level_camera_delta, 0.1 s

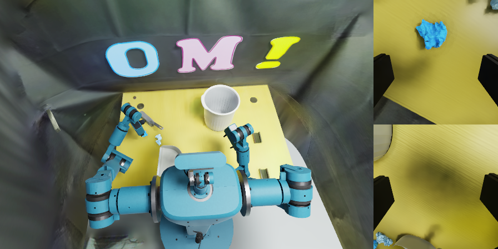R 231 1214 602, -17 95 25, 46 30 -83, 72. L -342 1242 705, 2 99 11, 58 8 -81, 72. Camera 1359, -2 86 51, 100 2 0

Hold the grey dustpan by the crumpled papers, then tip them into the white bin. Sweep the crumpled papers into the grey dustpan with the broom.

R448494487494512506500 L525491516501533504500
